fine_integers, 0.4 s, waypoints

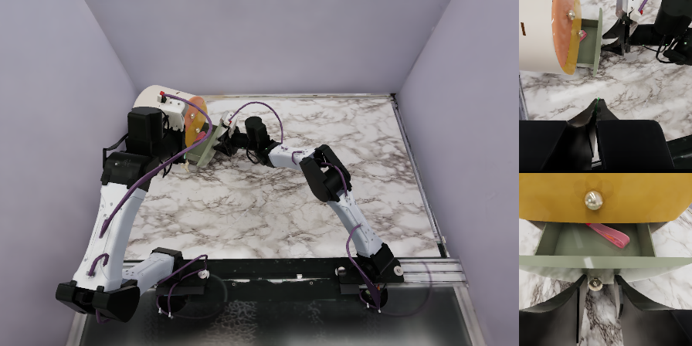R 461 189 82, 33 92 -19, 94 -34 1, 37. L 280 245 315, 78 -21 -59, -25 -97 0, 2. Camera -173 44 954, 50 -1 -87, -2 -100 0
46139,18858,8222,-16163,-11513,-13487,3685,27956,24540,31500,26767,-3433,13655,239

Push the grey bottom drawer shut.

47193,22667,7081,-16715,-11500,-13126,3709,27922,24471,31487,26741,-3476,13693,0
